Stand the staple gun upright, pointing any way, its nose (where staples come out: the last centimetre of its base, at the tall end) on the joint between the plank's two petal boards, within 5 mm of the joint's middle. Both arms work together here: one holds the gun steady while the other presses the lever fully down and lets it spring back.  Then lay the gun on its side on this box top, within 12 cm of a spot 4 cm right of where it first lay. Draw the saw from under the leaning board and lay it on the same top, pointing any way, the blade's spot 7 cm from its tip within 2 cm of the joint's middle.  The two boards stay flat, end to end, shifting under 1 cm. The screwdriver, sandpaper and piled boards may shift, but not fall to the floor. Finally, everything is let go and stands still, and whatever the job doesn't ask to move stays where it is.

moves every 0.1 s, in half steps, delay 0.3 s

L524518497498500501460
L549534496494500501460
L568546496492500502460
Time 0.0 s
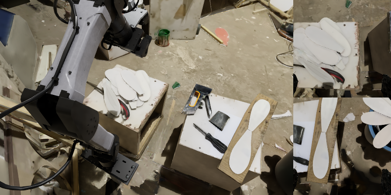C554 R610605305522590539587500450094 L490603373524588542587500450094

L569546502494496501469
L568548508496492500478
L567550511496490500493
L568548512496488500500
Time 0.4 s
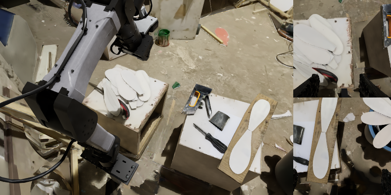C554 R610605305522590539587500450094 L499609370525590536584498446039

L570546511498488501500
L570548511497490502500
L571548509497490502500
L572550510496490500500
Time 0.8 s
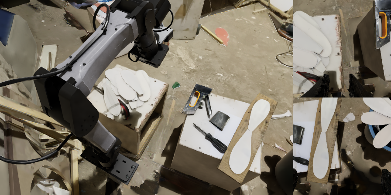C554 R610605305522590539587500450094 L510617369524592531584497446025

L571552509496490500500
L571552506496492500500
L571552506496492500500
L571552506496492500500
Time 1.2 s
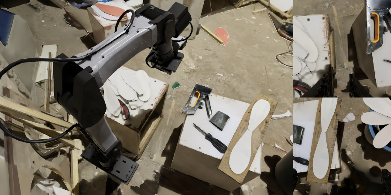C554 R610605305522590539587500450094 L522625368522594527584496446025

L570554507497492502500
L571556509497494502500
L566548512498494501500
L560550518501494497500
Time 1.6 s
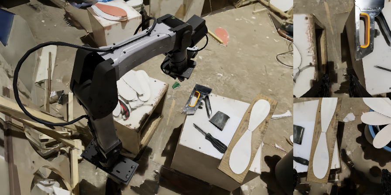C554 R610605305522590539587500450094 L533634367520595522585494447025

L551544523502494496500
L544540522504494495500
L534530517503496498500
L524532513
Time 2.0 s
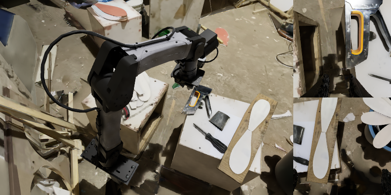C554 R610605305522590539587500450094 L541645367517597518585494448025

L516532511
L512534512
L508536509
L505534509
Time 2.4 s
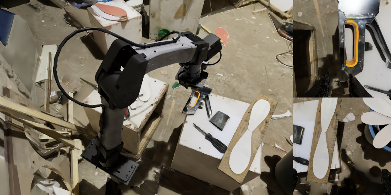C554 R610605305522590539587500450094 L546650369519596519586493449025

L504532507
L502530508
L502530508
L502528508
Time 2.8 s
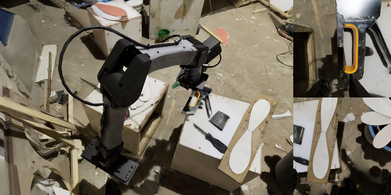C554 R610605305522590539587500450094 L547653370520596519586493449025

L501522506
L499518505
L498516504
L495514503
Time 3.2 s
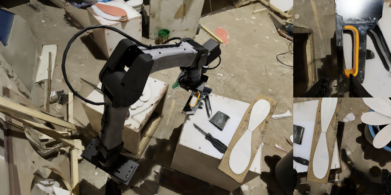C554 R610605305522590539587500450094 L548656370520596519585493449025

L495514503
L495514503
L495514503
L497510502
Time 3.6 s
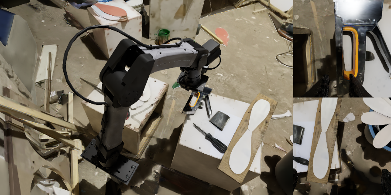C554 R610605305522590539587500450094 L548656371520596520585492449025

L497504502
hold
hold
hold
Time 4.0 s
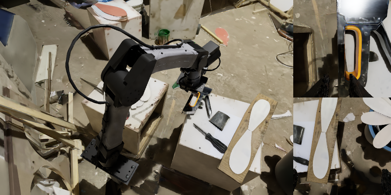C554 R610605305522590539587500450094 L548658371518596519586494449025

L507520503499498498500
L512542509499496498500
L514556512
L516558514
L514536512
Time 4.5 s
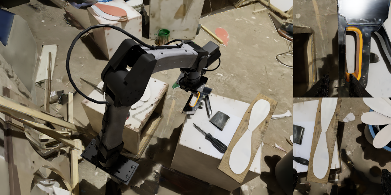C554 R610605305522590539587500450094 L548659371518596520586494450025

L516524511
L513520511
L511524510
L506520506
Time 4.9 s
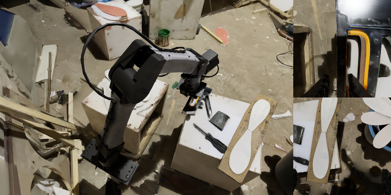C554 R610605305522590539587500450094 L549668372517597519587494451025

L506516506
L506514506
L506516506
L504520507
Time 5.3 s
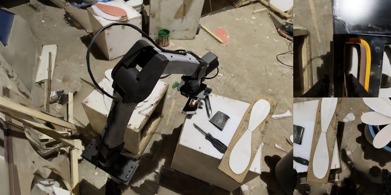C554 R610605305522590539587500450094 L551671373518596519587494451025

L503520505
L501514506
L500508504
L499504503
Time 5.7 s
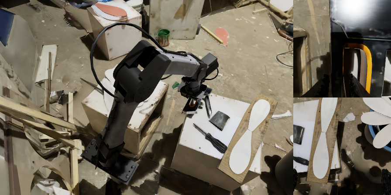C554 R610605305522590539587500450094 L552674374518596520587494451025

L499502503
L497502502
L497502502
L498502501
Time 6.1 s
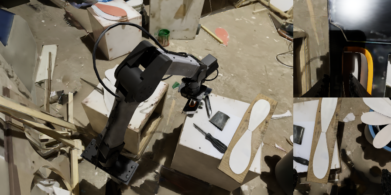C554 R610605305522590539587500450094 L552675374519596520587493451025

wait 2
R500500500500500500460 L500500500500500500476
R500500500500500500460 L501500502500500500476
R500500500500500500474 L501500502500500500489
R500500500500500500493 L500500500500500500489
L500500500500500500489
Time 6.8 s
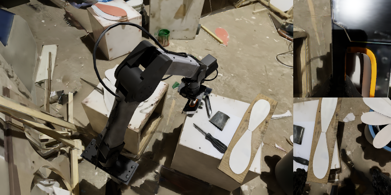C554 R610605305522590539587500450065 L552675374518596520587494451012

hold
hold
hold
R491516524501502513500 L502474499
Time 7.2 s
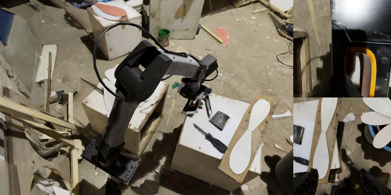C554 R610605305522590539587500450049 L552675374518596520587494451012

R481532549505504527500 L502450499
R482532548505506527500 L502448499
R474536561507506535500 L514436489492506486490
R466536567510508540500 L528424481485512472490
R469530556509506534500 L532424483487512471490
R467534565509506539500 L541422471481518460490
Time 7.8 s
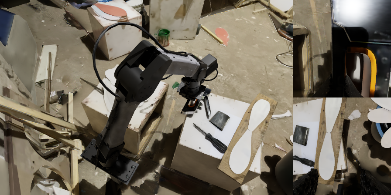C554 R610609310515591538585508448049 L550675373516597518587495451012

R463536569510506543500 L551422460476522453490
R467530557508504537500 L551422457480522456490
R464536564508506540500 L555424448477526451490
R462536568510506543500 L559424443474528446490
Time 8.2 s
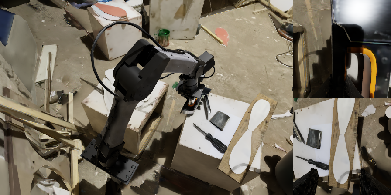C554 R607614318502592540581522446049 L550674373521597512586487451012

R463528558508504537500 L556426450479526450490
R461536563509506541500 L560424452478526445490
R460536569509506546500 L562422448476528442490
R464528557508504540500 L558422453479526447490
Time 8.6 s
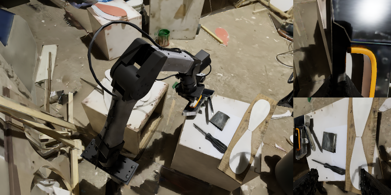C554 R604620327488590543574536444049 L553673369532595499581472449012

R461534563506504541500 L560420452478526445490
R458536565507506542500 L561420451478528441490
R457534561508504540500 L561420458481526441490
R455542560506504536500 L563418462480526440490
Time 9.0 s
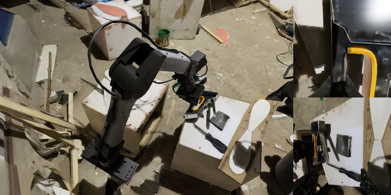C554 R601626335475585546565550443049 L555673364543589486574457448012

R457540556507504531500 L565418465482524439490
R458536554507502526500 L566420467482524439490
R465528542506500522500 L557428470484522447490
R472524535503500517500 L548430475488520453490
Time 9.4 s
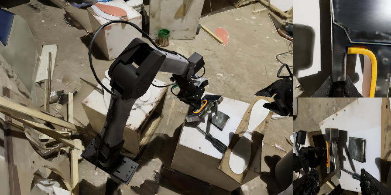C554 R597632344465580549556560442049 L558672359552582475565443449012

R473524528503500512500 L542430481491516459490
R471524522500500512500 L540430485495514461490
R471526518500498512500 L538430486496514463490
R475522517500498512500 L537432487495514465490
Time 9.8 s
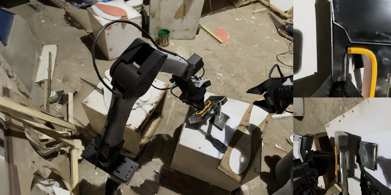C554 R594636349461577551551564443049 L561671356558575468557434451012

R477522516499498510500 L534434486496512467490
R476522515499498510500 L529440487495510473490
R475522513499498510500 L524444490495508477490
R477520509499498510500 L520450490496506481490
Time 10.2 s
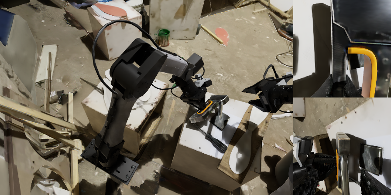C554 R592639352461576552550565443049 L562670356561572467553432450012

R481516507498498508500 L515456493498506485490
R481514504498496508500 L512462497499504487490
R483512503498496508500 L510470501501502490490
R484512500496496509500 L505482501
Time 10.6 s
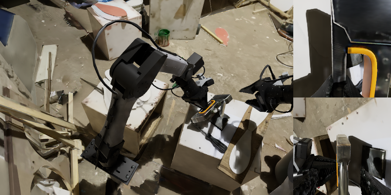C554 R590641353460576552550565443049 L564667355564567463547427450012

R484512500498496508500 L502496503
R484510500498496508500 L501504502
R484508500498498508500 L499506503
R487504498499498505500 L499506503
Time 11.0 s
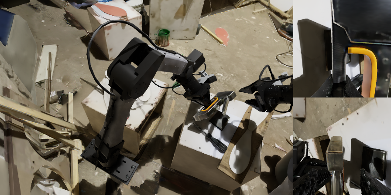C554 R590641354460575552550566443049 L566662355568563462542425450012

R492502498 L498506501
L499506503
L499506503
L499506503
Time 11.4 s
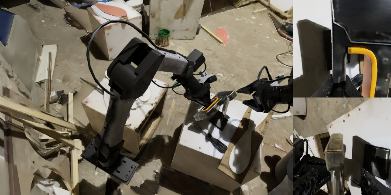C554 R589642354457575551548567443049 L566662355568563462542425450012

R485518514501496502500 L499506503
R473530526503492501500 L499506503
R472532527503492501500 L498506501
R476530526 L498506501
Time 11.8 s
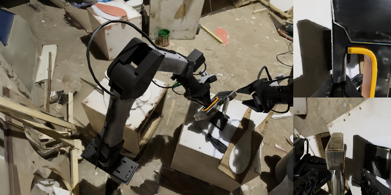C554 R588642354457574551548567443049 L566662355568563462542425450012

R486522527 L498506501
R491518527506500499500 L498506501
R495514522 L498506501
R497514518 L498506501
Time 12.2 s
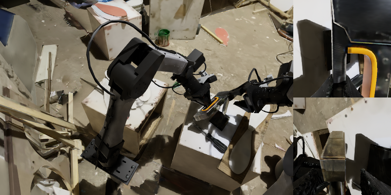C554 R583648357454574549549567445049 L566662355568563462542425449012

R499512517 L498506501
R496512516 L498506501
R495514515 L498506501
R495514515 L498506501
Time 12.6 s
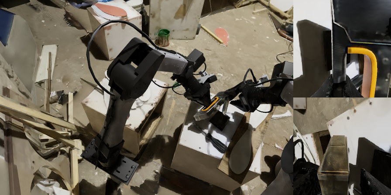C554 R581650360453573549550568446049 L566662355568563462542425449012

R498514515 L500504500
R501512513 L500504500
R503508510 L499504498
R506504506
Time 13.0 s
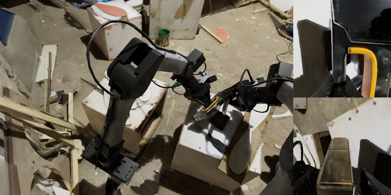C554 R579652361453573550549569446049 L566662355568563463542425449012

R505502504
R507502503
R507502503
R507502503
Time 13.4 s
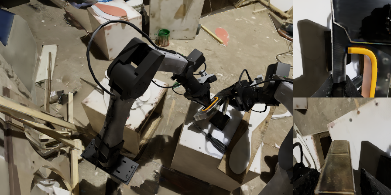C554 R579653362453573550549569447049 L566662355568563463543425449012

R505502501
R505502501
R504502500
R504502500
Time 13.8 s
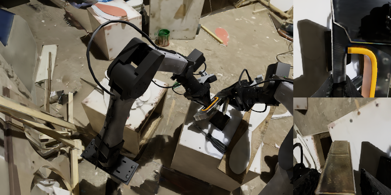C554 R579653362453572550549569447049 L566662355568563463543425449012

hold
R503502501501502497460
R501500502499502498460
R500500500500500500472
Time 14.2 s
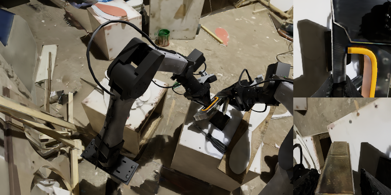C554 R579654363454573550550569447049 L566662355568563463543425449012

R501500497500500500477
R499500498500500500477
R501500497498502501477
hold
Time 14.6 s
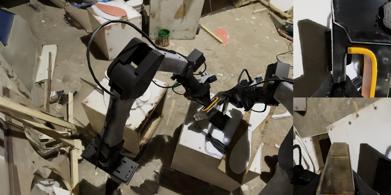C554 R579654363454573551550568447025 L566662355568564463543425449012

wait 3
L499502498498500501514
L499502498498500501513
L499502498498500501511
R494486506505498504490 L496506500
R495484508507496503490 L496506500
R494484506507496503490 L496506500
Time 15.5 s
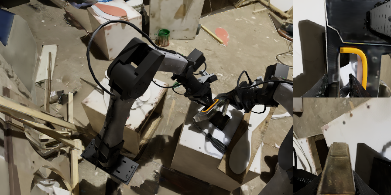C554 R580656362456575550550566444025 L566661355569562463541424449024

R495484508505496504490 L476488510
R495486508505496504490 L455468523
R495486508507498503490 L454468521
R496482509507498503490 L442456521
R496478509508498502490 L436448513501502506500
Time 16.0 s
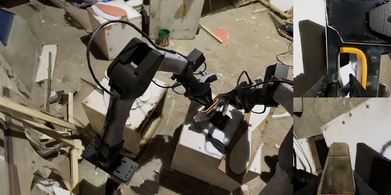C554 R580656362456575549550566444025 L566661356569562462541424450024

R496478509508498502490 L442456505500504507500
R509476492499494491490 L447454478498492501500
R521474473490490480490 L452454445492482495500
R523476472490490480490 L459468441491484496500
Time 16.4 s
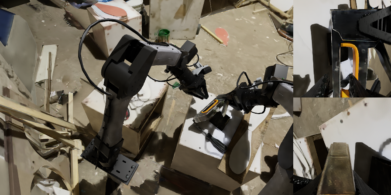C554 R580657361456575548550566443025 L560654361571560464540423450024

R526486458483492473490 L482474439492476491500
R532494445477492470490 L504488437493472488500
R536494443476494468490 L505504431488472491500
R542486442477494465490 L514492435492468486500
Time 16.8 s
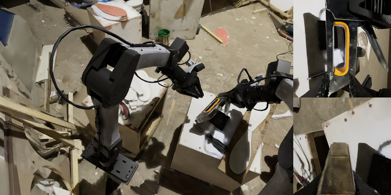C554 R580653361456577546556563446025 L553646356576556468539420454024

R544484438475494463490 L522484447495460484500
R543484439477494465490 L517490455496460486500
R547480434474494464490 L519486458496454486500
R548478429472492461490 L521484466497448483500
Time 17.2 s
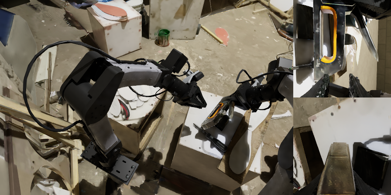C554 R583653356463585537565552444025 L554644341583548471537414464024

R547478432474494462490 L517490474498450485500
R549478426472494461490 L522488475497446483500
R550478421471492459490 L530486480496442479500
R548472424472492461490 L526490484496442481500
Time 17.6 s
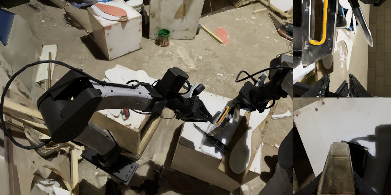C554 R587652351472592528573539444025 L556643327589540477533410472024

R551474422473492460490 L540500508498448485500
R551478422474492462490 L550502540501452486500
R549480423474492462490 L553514549503458489500
R548484424474494464490 L549514543505464492500
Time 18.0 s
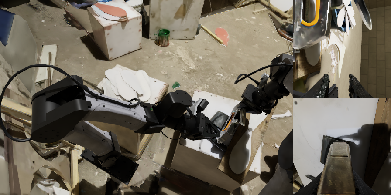C554 R591652346482597518579525444025 L560642313593534485530407479024

R546496430477496470490 L536490537507472489500
R541504433478498476490 L525474537508474486500
R539508437480500479490 L516474537507476489500
R537512438480500479490 L511484533508478493500
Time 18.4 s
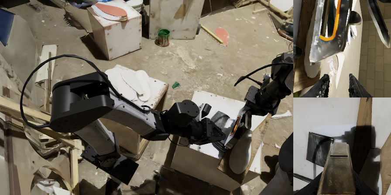C554 R594651342491599514583515446025 L566648314594534494533407484024

R537510445483500480490 L508490533507480496500
R537508449485500479490 L509490530507480496500
R538508451486500481490 L508492528505482497500
R535508450486500481490 L505498523504486500500
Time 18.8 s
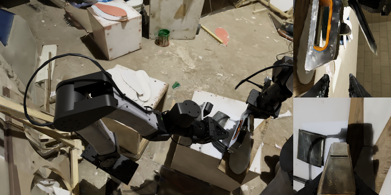C554 R596653340492599511583512446025 L568646315595530497529406484024

R533504450486500481490 L501500521503488501500
R529500452486500481490 L499502514503492501500
R526496454486498481490 L498502508
R527492456486500481490 L499502503
